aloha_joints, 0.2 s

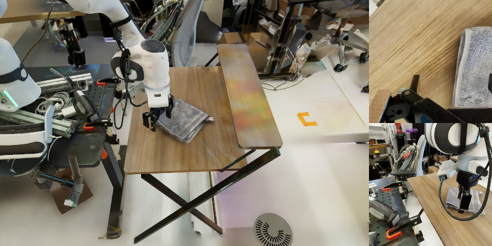R joints -7 38 -2 -121 4 158 26, 556 -97 48, -1 0 -100, 62 78 -1, 87. Camera 653 -761 782, -1 67 -74, 100 0 -1
[-0.129, 0.658, -0.040, -2.104, 0.064, 2.765, 0.462, 1.00]

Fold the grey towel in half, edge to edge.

[-0.133, 0.664, -0.039, -2.097, 0.074, 2.777, 0.466, 1.00]
